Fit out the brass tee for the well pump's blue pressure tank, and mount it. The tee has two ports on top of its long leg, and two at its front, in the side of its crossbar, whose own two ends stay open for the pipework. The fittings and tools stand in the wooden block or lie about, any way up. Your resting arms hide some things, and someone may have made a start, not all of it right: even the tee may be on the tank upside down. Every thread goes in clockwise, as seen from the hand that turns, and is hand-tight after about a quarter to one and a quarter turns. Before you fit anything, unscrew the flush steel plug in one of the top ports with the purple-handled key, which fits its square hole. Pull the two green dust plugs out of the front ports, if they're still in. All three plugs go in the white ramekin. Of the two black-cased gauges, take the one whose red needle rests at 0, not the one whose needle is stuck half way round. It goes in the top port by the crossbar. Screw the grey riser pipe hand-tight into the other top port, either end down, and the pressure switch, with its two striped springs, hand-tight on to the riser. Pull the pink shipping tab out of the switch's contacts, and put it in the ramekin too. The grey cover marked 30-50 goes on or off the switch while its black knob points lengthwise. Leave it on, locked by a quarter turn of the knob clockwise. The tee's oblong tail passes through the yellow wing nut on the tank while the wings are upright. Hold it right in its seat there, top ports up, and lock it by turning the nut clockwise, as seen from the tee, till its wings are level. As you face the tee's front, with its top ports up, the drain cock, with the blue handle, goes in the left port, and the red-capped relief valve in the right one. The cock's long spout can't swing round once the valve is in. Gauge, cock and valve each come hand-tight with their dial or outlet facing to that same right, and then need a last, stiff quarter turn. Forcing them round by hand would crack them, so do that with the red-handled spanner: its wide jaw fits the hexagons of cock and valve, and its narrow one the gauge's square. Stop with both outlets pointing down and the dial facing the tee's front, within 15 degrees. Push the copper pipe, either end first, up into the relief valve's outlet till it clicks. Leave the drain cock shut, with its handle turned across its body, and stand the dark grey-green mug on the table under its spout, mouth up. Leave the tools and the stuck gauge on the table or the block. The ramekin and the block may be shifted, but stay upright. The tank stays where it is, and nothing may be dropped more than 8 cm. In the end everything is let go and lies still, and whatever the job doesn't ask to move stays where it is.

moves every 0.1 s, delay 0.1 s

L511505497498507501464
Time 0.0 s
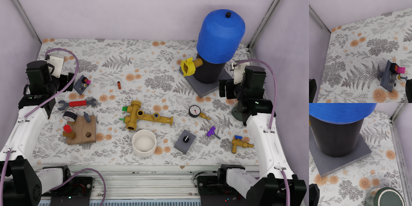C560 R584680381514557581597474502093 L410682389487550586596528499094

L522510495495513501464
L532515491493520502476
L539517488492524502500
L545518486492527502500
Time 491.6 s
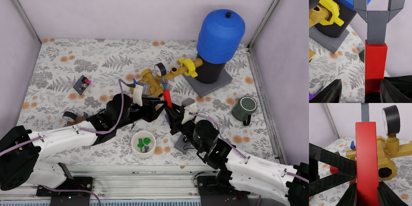C560 R517684355444509582582519554018 L512681358581522554555439443041

L512481504503502494500
R498499498 L512482504502502495500
R496499497 L511481503502502494500
R495499496501496500490 L509481502502502494500
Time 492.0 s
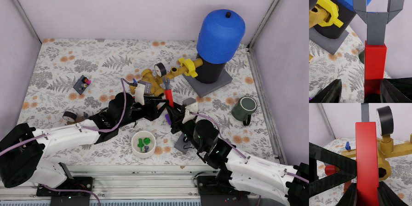C560 R519684356447509584584518551018 L514681360581522554554439443041

R494499496501496501490 L508481501502501494500
R493498495501495501490 L507481501503501494500
R493498496501496501490 L507480501503501494500
R493498496501496501490 L507480501503501494500
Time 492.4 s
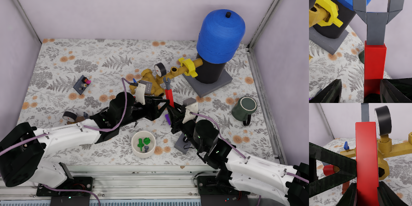C560 R519685357447509584584518551018 L514681360582522553554439443041

R494498496501496501490 L507480501503501494500
R494498496500496500490 L507481501503501495500
R493499495500495500490 L506483501502501495460
R493500495500495499490 L506483501502501495460
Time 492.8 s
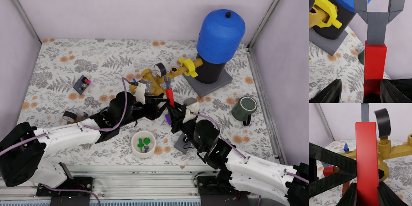C560 R519684357448508585584518550018 L515680359582521553553438442034

R493499495500495500490 L503486503502499496473
R492498495500495500490 L499493506501498498500
R492498495500495500490 L499493506501498498500
R492498495500495500490 L499493506502498498500
R493498495500495500490 L499493506502498498500
R493498495500495500490 L499493506502498498500
R493498495500495500490 L499493505501498498500
R493498495500495500490 L499493505501498498500
R492498495500495500490 L499493506502498498500
R492498495500495500490 L499493506502498498500
R493498495500495500490 L499493506502498498500
R493498495500495500490 L499493505502498498500
R492498495500495500490 L499493505502498498500
R492498495500495500490 L499493506502498498500
R493498495500495500490 L499493506502498498500
R493498495500495500490 L499493506502498498500
R493498495500495500490 L499493505502498498500
R493498495500495500490 L497495503501499499500
R493498495500495500490 L494498501500499500500
R492498495500495500490 L490497500500499500540
R493498495500495500490 L487497498500499500540
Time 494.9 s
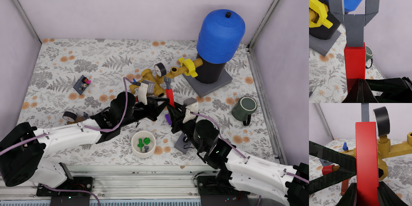C560 R520685357448509585585518550018 L517678358584519550550437440004

R493498495500495500490 L487497498500499500534
R494495496501497501490 L485499498500498501505
R496495497 L483500497
R497496498 L482499497500498500500
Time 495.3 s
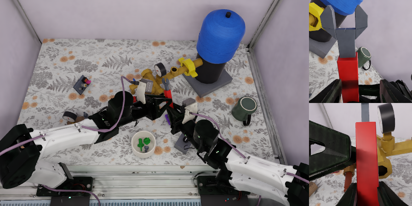C560 R518685356445510583583518553018 L516676357585518550549437440041

R498496499 L481497498
R500497501 L484499500
R506499506501504500490 L488502498
R515499514500511500490 L491506496
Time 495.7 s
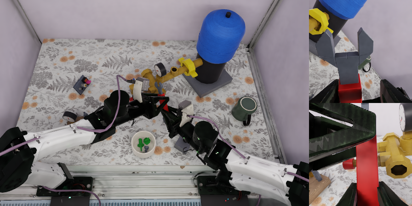C560 R513684352436509576576519562018 L513673358584516552549437440042

R517499515500512500490 L491507496
R516499514500511500490 L491507496
R514499512500510500490 L491507496
R511499510500509500490 L492506496
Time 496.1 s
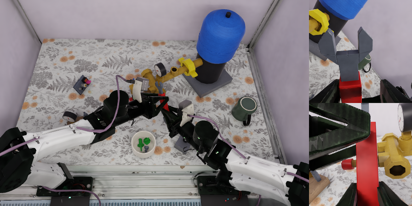C560 R514684353437509577577518561018 L512673358584516552549437440042

R507499506500506500490 L495505497
R504499504500504500490 L498505499
R502499502 L499505500
L499505500
